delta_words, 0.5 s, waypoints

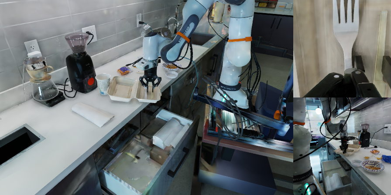R 23 607 994, 0 100 1, 100 0 -7, 24. Camera 630, 0 56 83, 100 0 0

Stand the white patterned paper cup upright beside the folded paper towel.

R left 37 up 45 away 2 tipnear 1 cw 10 tipleft 1 open 12
